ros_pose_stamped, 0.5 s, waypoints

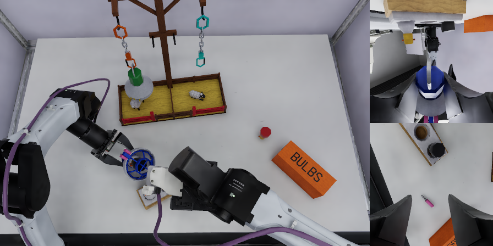R 192 -52 178, 23 38 -90, 97 -10 20, 59. L 266 125 126, -41 -70 -58, 85 -53 5, 36. Camera 68 -35 899, 37 2 -93, 0 -100 -2
right_pose: {position: {x: 0.1924, y: -0.0520, z: 0.1783}, orientation: {x: -0.711, y: -0.666, z: -0.218, w: 0.061}}
right_gripper: {position: 0.0589}
left_pose: {position: {x: 0.2662, y: 0.1254, z: 0.1261}, orientation: {x: 0.783, y: 0.422, z: -0.389, w: 0.240}}
left_gripper: {position: 0.0360}

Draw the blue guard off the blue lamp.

right_pose: {position: {x: 0.2146, y: 0.0506, z: 0.2306}, orientation: {x: -0.792, y: -0.466, z: -0.354, w: 0.172}}
right_gripper: {position: 0.0599}
left_pose: {position: {x: 0.2664, y: 0.1253, z: 0.1260}, orientation: {x: 0.783, y: 0.422, z: -0.388, w: 0.241}}
left_gripper: {position: 0.0000}
